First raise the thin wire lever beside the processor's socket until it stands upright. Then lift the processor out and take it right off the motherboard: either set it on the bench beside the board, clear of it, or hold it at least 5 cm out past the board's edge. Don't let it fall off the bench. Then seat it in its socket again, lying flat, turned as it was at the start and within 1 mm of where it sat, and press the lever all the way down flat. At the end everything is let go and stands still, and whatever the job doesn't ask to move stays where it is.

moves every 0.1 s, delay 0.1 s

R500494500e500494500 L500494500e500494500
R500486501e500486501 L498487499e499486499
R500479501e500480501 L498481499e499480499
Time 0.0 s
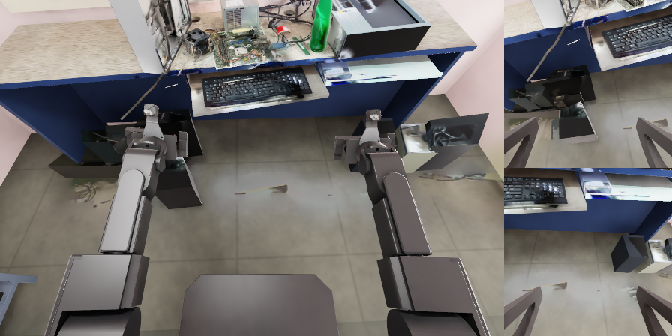C560 R575629349511555583599488495099e578605232 L438624353492550586599516500100e431604235

R500472501e500473501 L498474499e499473499
R500468501e501468501 L499469500e499468500
R500464501e501464501 L500465500e500464500
R499460502e500461501 L500461500e500461500
R500462502e500463501 L500464500e500463499
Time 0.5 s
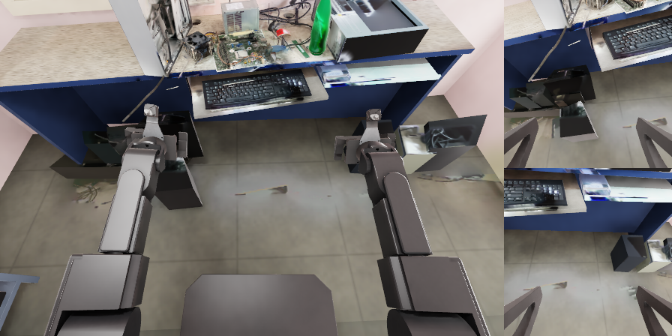C562 R579632342509556583599488497099e584609225 L442628343490552585599516502100e436608225

R500469502e500466500 L499471501e500466499
R500475502e499469501 L499477500e500469499
R500478501e499472501 L498480499e500472499
R501482500e499475501 L499482499e500475499
R501483500e500478501 L499483499e500478500
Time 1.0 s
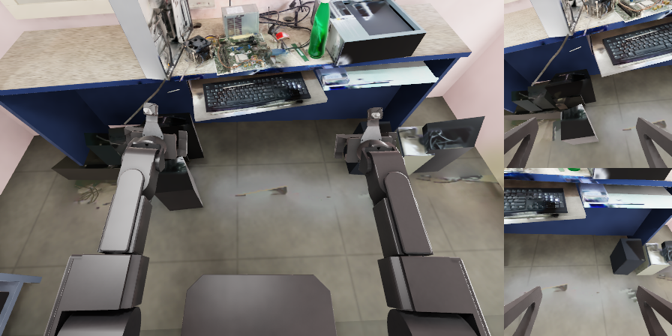C561 R576632348510554583599488496099e579609231 L439628351491550586599516501100e432609232

R500484501e500481501 L500483500e500481500
R500486501e500484501 L499486500e500484500
R500489501e500487501 L499489500e500487500
R500492500 L500492500
R500495500 L500496500
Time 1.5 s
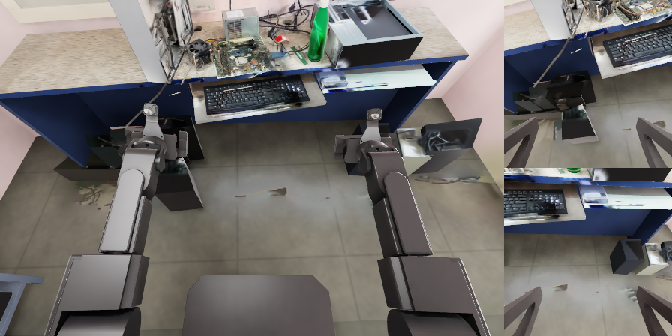C560 R575631350509555583599488497099e581609233 L438627351490550586599516502100e433608232

R500496501 L500498500
R500497501
R500498501
R500498501
R500498501
R500498501
R500498501
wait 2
B504497503
B508495506
B513493509
B516491511
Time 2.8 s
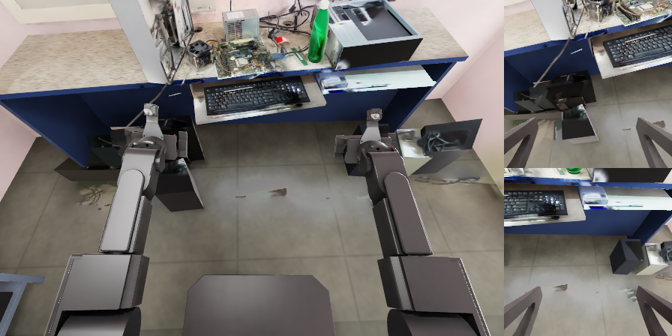C560 R575632350509555583599488497099e581609233 L438628351490551586599516502100e434608233

B518491512
B518490512
B518490512
B518490512
B518490512
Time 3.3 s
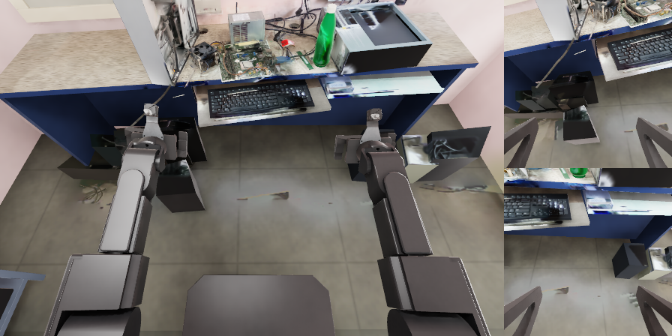C560 R577629347510555583599488495099e580606229 L440625349491551586599516501100e433605231

B518491512
B517491512
B517491512
B517490512
B517490513
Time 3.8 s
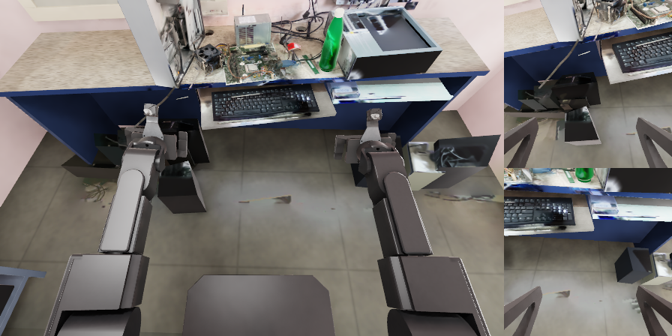C560 R573628353509555583599488497099e578605236 L435624354490551586599516502100e431605235

B518490513
B518490513
B518490512
B518490512
B518491512
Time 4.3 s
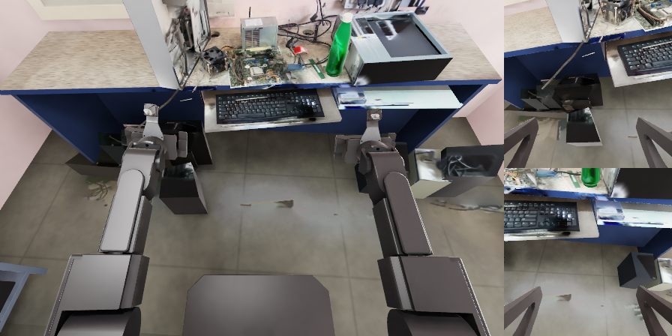C560 R574628352509555583599488497099e579605235 L436624353490551586599516502100e431605234

B518491512
B518491512
B517490512
B517490512
B517490512
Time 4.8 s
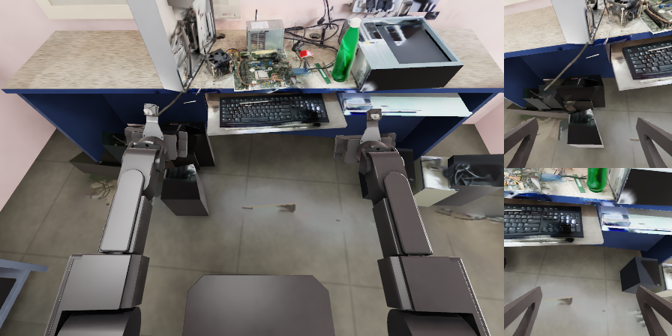C560 R575630352509555583599488497099e580606234 L437626352490551586599516502100e433606234

B518490512
B518490512
B518490513
B518490513
B517491513
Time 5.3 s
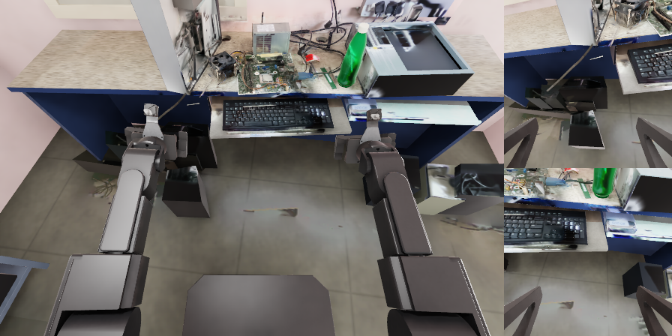C560 R575625350509555583599488497099e580601233 L438621351490551586599516502100e433601233

B517491512
B517491512
B517490512
B518490512
B518490512
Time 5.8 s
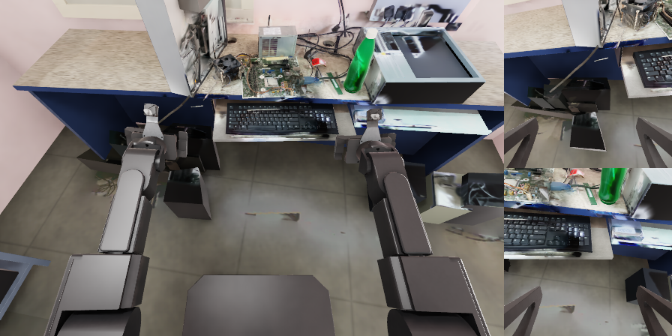C560 R574630352509555583599488497099e580607235 L437626353490551586599516502100e432606235

B518490513
B518490513
B517490512
B517490512
B517490512
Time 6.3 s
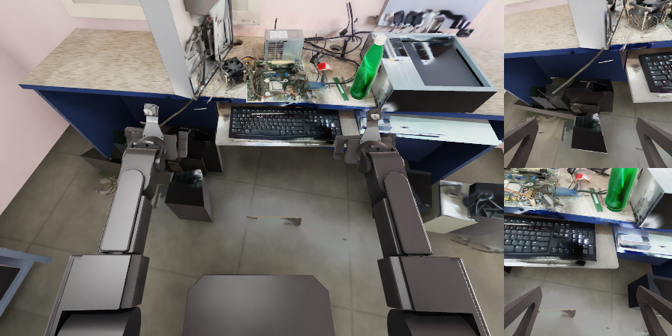C559 R578629351510555583599488496099e582605234 L441625353491551586599516501100e435605235

B518491512
B518491513
B518491512
B518490512
B517490512
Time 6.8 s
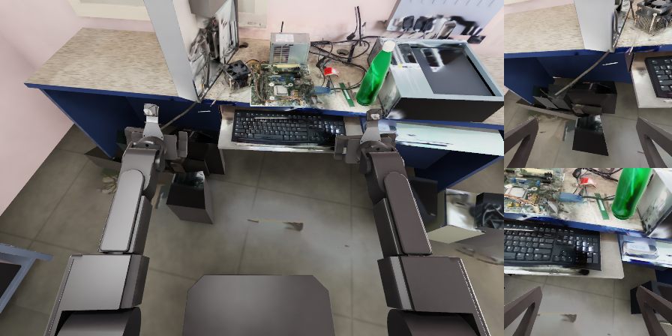C560 R571628345509555583599488496099e576605228 L434624347490551586599516502100e429604229

B517490512
B517490513
B517490513
B518490513
B518490512
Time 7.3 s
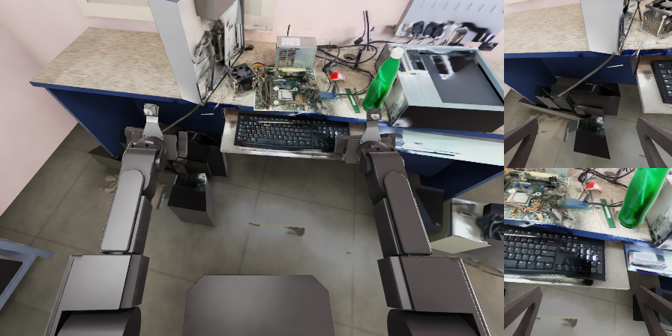C560 R574630351510555583599488496099e578607234 L437626353490551586599516501100e431606234

B518490512
B518490512
B517490512
B517491512
B517491512
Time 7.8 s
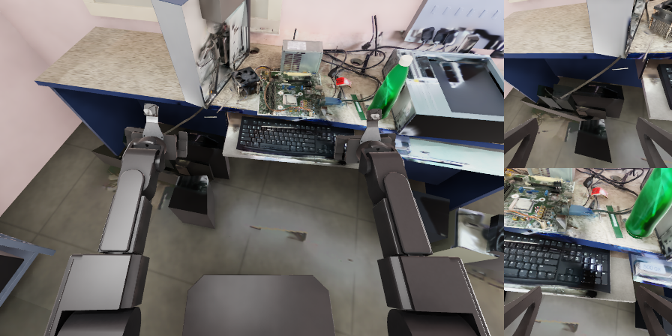C560 R577629351509555583599488496099e582606234 L440625352490551586599516502100e435605234

B517491512
B517490512
B517490513
B518490513
B518490512
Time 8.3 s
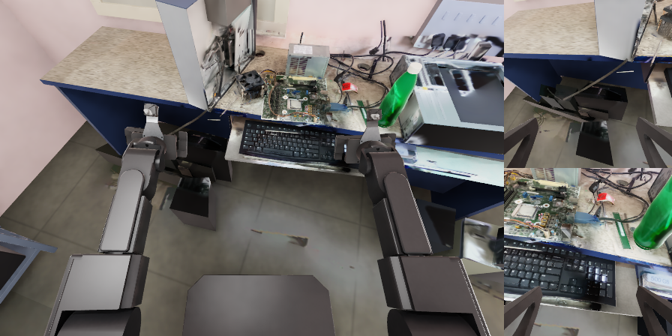C560 R577628354510555583599488495099e580605236 L440624357491551586599516500100e433604239

B518490512
B518490512
B517490512
B517490512
B517490513
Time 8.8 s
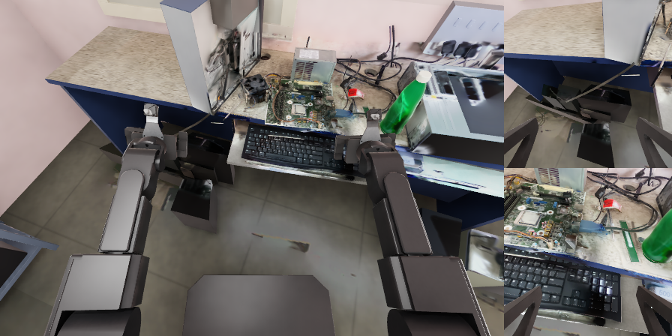C560 R572630353509555583599488498099e578607235 L435626353489551586599516503100e431607234

B517490512
B517490512
B517490512
B518491513
B518491513
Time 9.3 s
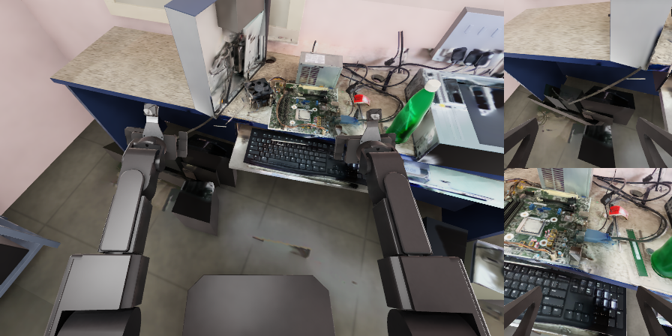C560 R571626348510555583599488496099e574603230 L433622350491551586599516501100e427602232

B518491513
B517490512
B517490512
B517490512
B517490512
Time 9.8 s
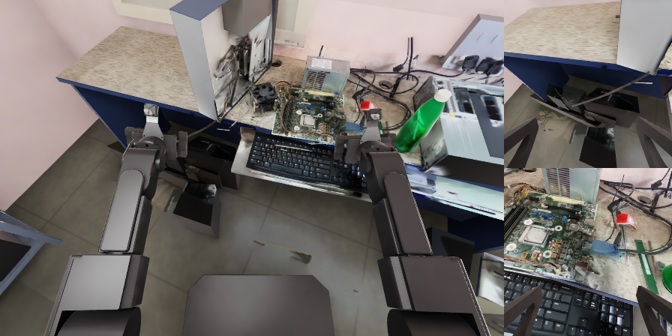C560 R574627351510555583599488496099e578604234 L437623353491551586599516501100e430604235

B517490512
B517490512
B517490512
B518490512
B518490512
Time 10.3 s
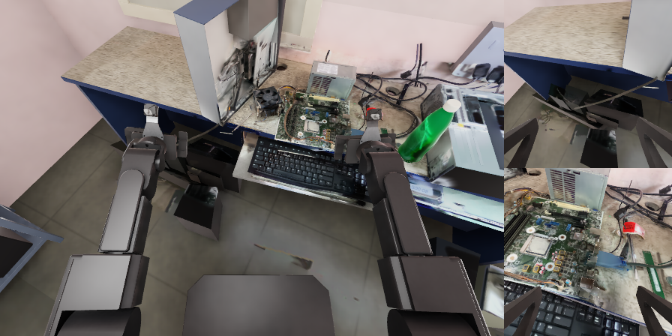C560 R574630353510555583599488496099e579607235 L437626354490551586599516502100e432606236

B518490513
B517490512
B517490512
B517491512
B517491513
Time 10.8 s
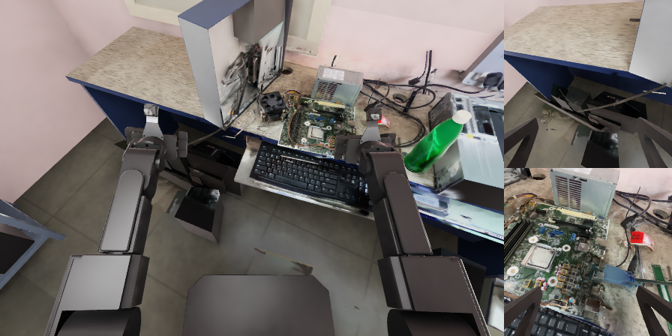C560 R575630351510555583599488496099e579606234 L438626354491551586599516501100e432606235

B517491513
B517490513
B518490512
B518491512
B518491512
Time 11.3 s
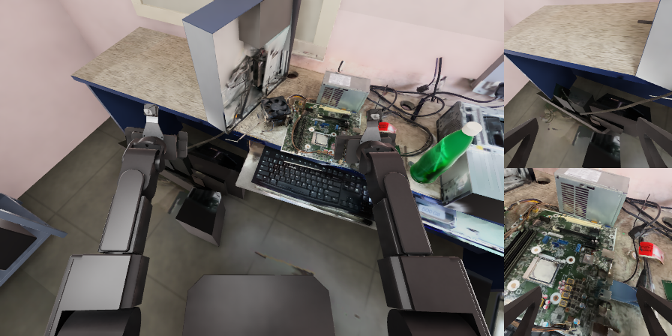C560 R575627349509555583599488497099e580603232 L438623350490551586599516502100e432603232

B518491512
B518491513
B518491513
B518491512
B518491512
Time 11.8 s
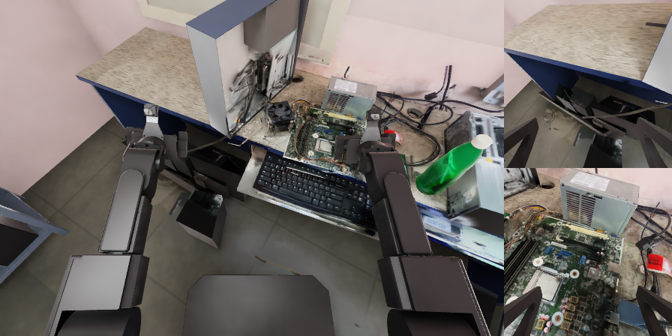C560 R574630349510555583599488496099e578607232 L437626351491551586599516501100e431606233

B518492512
B518492512
B518492512
B518492512
B518491512
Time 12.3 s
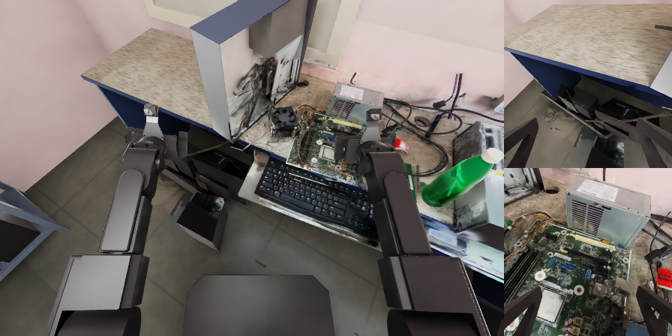C560 R573629351510555583599488495099e576606234 L436625354491551586599516500100e429605236

B518491512
B518491512
B518492512
B513494509
B509496506
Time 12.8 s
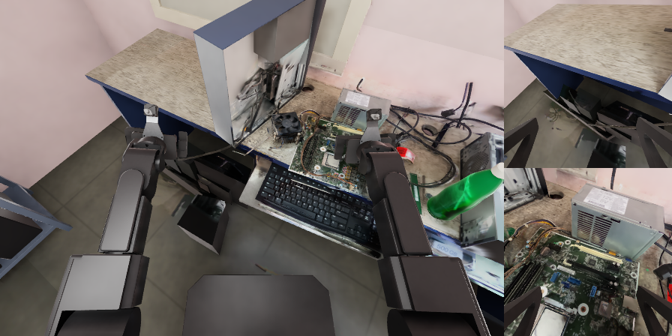C560 R572631351509555583599488496099e577607233 L435627353490551586599516502100e430607234

B505498503
hold
hold
hold
R500500498494501505494
R499502497488503510494
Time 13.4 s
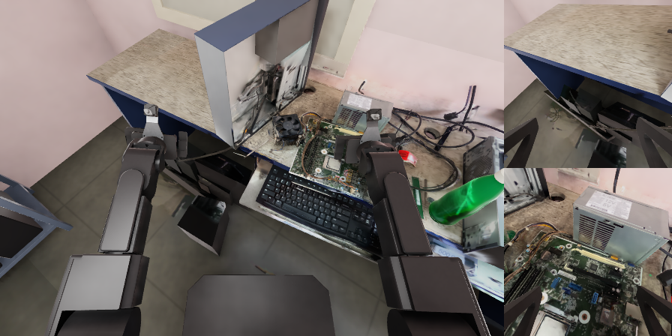C560 R572633349508560580600491497097e577607234 L436627352491551586599516501100e430607234

R502495501488504511491
R501491504489504512494
R500492503489504512490
R499495500488504512493
R500496501488504511491
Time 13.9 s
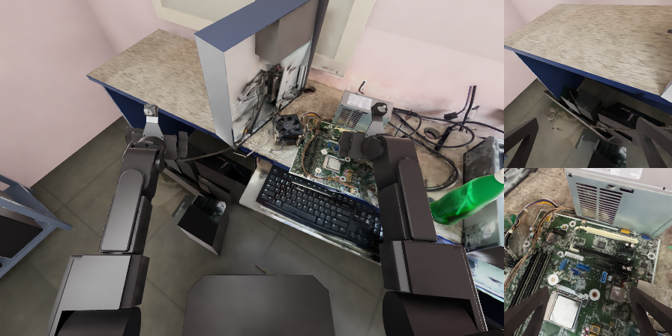C560 R572634347498579561599510491081e576607240 L436627352491551586599516501100e430607234

R500499501487504512494
R500500501487504512490
R501500501487504512494
R499501500486504513491
R500501500486504512494
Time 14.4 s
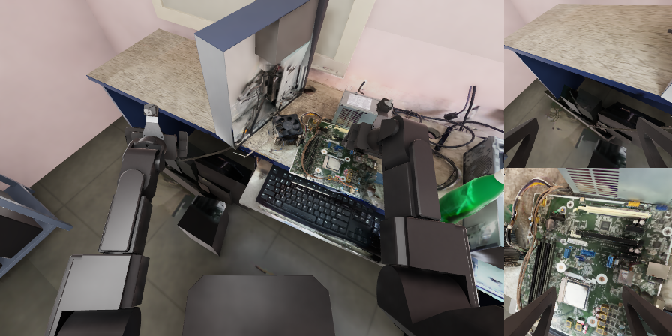C560 R572635345483590539594527480066e575605248 L436627352491551586599516501100e430607234

R499501500487504512490
R500502500486504512493e511490518
R500502499486504512490e515488518
R506503498485503509494
R505500500492502505500
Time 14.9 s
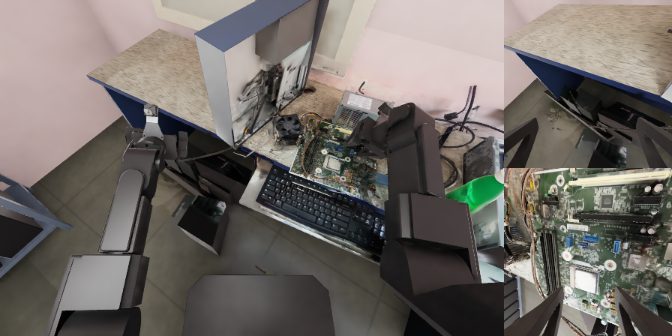C560 R570636344464591520585541466051e578602255 L436627352491551586599516501100e430607234

R507501501497499498500
hold
hold
R499497501
R499497501
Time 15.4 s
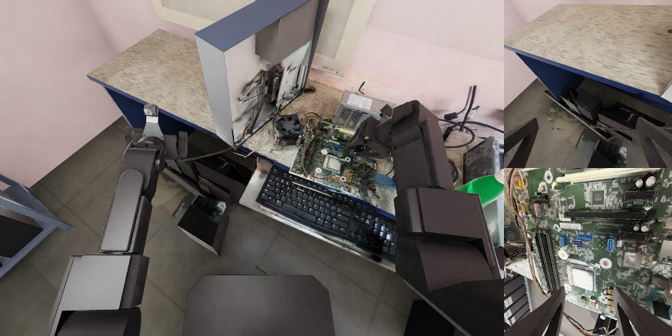C560 R572637344463592516584540463050e583599258 L436627352491551586599516501100e430607234

R499497502
R498497502
R499498501
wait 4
R494508500500499500500
R489514500
R487516498499499500500
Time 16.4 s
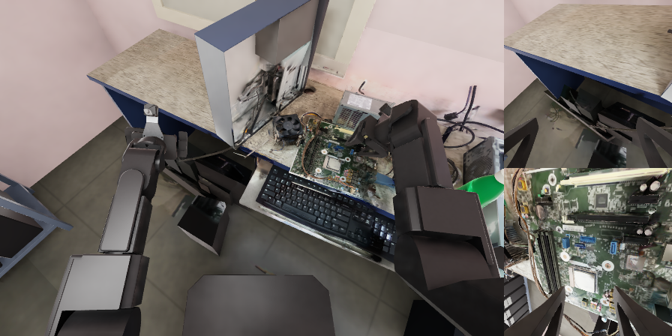C560 R571638345463591517584541464050e583599258 L436627352491551586599516501100e430607234

R489513499e507496501
R493510499e512494501
R502507496498498496500
R506505498
R504506500
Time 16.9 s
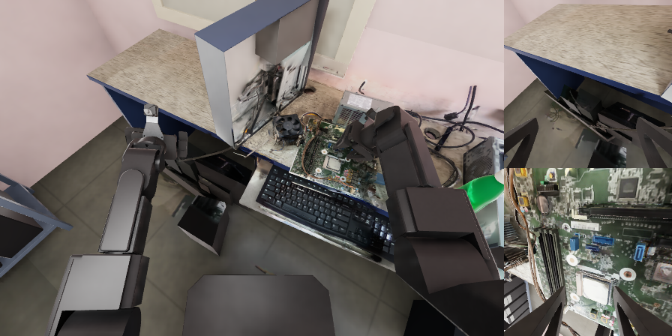C560 R565643345462591516584541465050e583598259 L436627352491551586599516501100e430607234

R501507500e511494502
R500507499e512493502
R504505499
R505504501
R503501501
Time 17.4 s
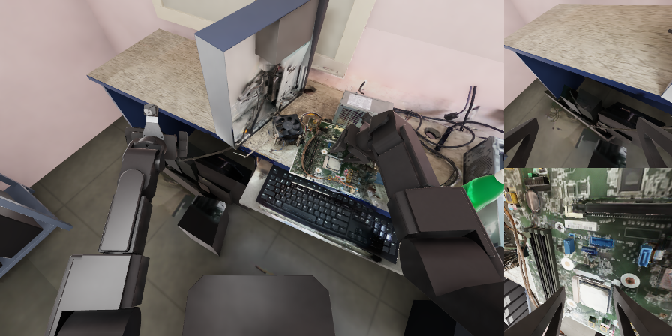C560 R564646345462591515584541465050e585598259 L436627352491551586599516501100e430607234

R503499501e507495501
R503497501e507495501
R503497501
R503497501
R503497501
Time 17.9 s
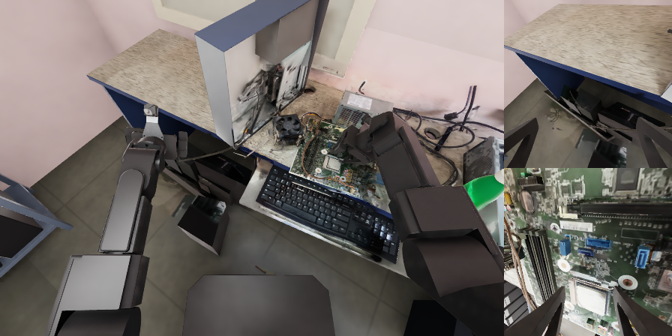C560 R564647345462592514584540464050e586597260 L436627352491551586599516501100e430607234

R503497501
R503497501
R502497501
R501498501
R500498501
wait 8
R500499502
R500500504
R498500503
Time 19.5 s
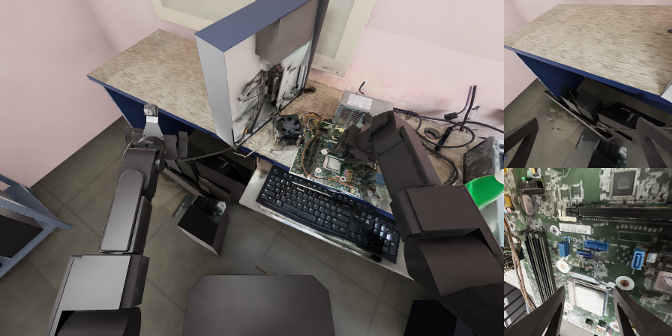C560 R565646346463592516585540465050e587596260 L436627352491551586599516501100e430607234

R497503500
R496504498e505496502
R497504498e505496501
R502502498
R503501499
